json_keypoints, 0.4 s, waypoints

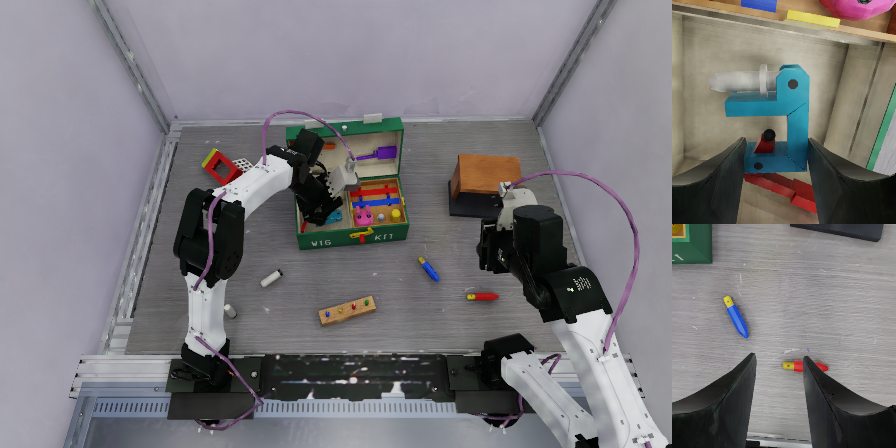R 207 -273 215, 76 7 -65, 9 -100 0, 35. L 380 78 68, 8 -45 -89, -96 -26 5, 44. Camera -159 17 955, 50 2 -87, 0 -100 -2
{"right": {"points": [116.0, -281.4, 292.4, 204.6, -246.2, 214.6, 209.6, -300.7, 214.8]}, "left": {"points": [371.1, 131.8, 175.4, 349.3, 69.8, 70.0, 411.0, 86.5, 66.9]}}

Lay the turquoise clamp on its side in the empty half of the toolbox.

{"right": {"points": [116.0, -281.4, 292.4, 204.6, -245.8, 214.6, 209.6, -301.0, 214.8]}, "left": {"points": [377.5, 127.1, 139.1, 382.1, 69.7, 33.3, 401.4, 74.9, 33.2]}}
